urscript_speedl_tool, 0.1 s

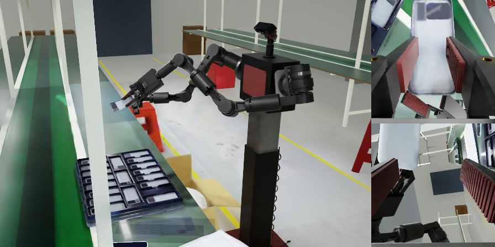R -277 572 1842, 12 -7 -99, 20 98 -5, 66. L -302 523 1766, -76 63 17, -50 -73 47, 31. Camera 871, 0 34 94, 100 0 0

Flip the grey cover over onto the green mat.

speedl(in_tool([0.147, -0.050, 0.105, 1.05, 0.38, 0.68]), a=5) # right
rq_move(51) # right
speedl(in_tool([0.000, 0.000, 0.000, 0.00, 0.00, 0.00]), a=5) # left
rq_move(147) # left
